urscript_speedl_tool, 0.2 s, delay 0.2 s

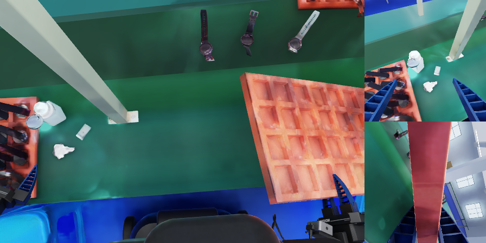R 386 820 -5, -8 22 97, 42 -88 23, 24. L -426 801 37, 24 56 79, 95 2 -30, 102. Camera 1040, 0 98 18, 100 0 0

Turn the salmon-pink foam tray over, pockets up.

speedl(in_tool([-0.019, -0.051, 0.009, 0.08, -0.06, -0.30]), a=5) # right
rq_move(255) # right
speedl(in_tool([0.000, 0.000, 0.000, 0.00, 0.00, 0.00]), a=5) # left
rq_move(0) # left
